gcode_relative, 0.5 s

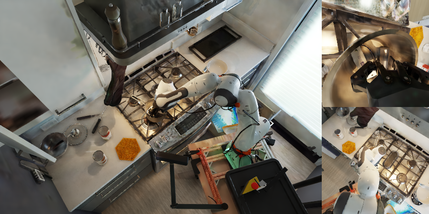R 398 518 84, -21 36 -91, -44 80 41, 38. Camera -321 627 1531, 47 -11 -88, -24 -97 0

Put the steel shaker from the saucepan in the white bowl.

G91 G1 X-0.8 Y0.6 Z-4.7 A0.0 B0.0 C0.0 S37.0
